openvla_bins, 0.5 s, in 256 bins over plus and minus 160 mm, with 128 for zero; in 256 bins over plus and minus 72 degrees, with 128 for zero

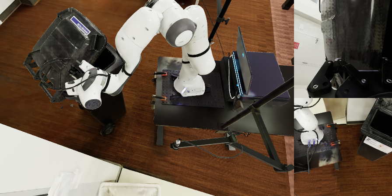R -399 -167 920, -48 -57 66, 54 40 74, 65. Camera 1058, 1 -44 -90

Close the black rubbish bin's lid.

135 137 167 112 116 134 185
